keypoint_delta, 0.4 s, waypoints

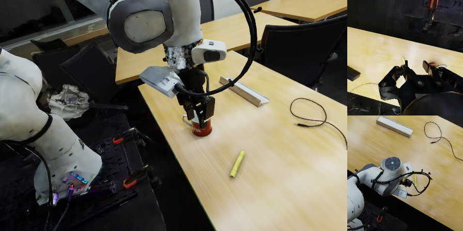R 1 358 368, 3 99 -13, -56 12 82, 52. Camera 628, -12 66 74, 98 18 0

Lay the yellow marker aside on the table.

R613654515513508533476494513
